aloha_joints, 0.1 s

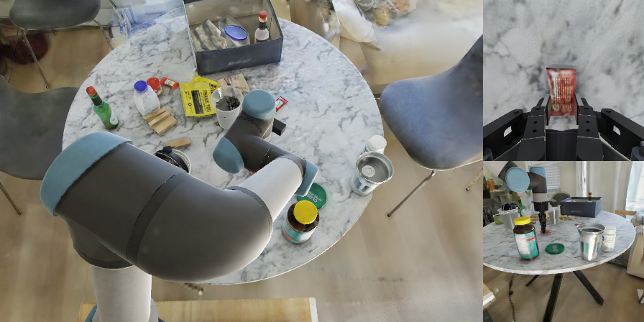R joints -211 -66 114 -135 -90 5, 519 -150 30, -4 3 -100, -59 -81 0, 27. Camera 60 -114 943, 46 0 -89, -1 -100 0
[-3.676, -1.158, 1.987, -2.352, -1.568, 0.093, 0.32]

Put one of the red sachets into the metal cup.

[-3.731, -1.154, 1.823, -2.056, -1.601, -0.152, 0.00]
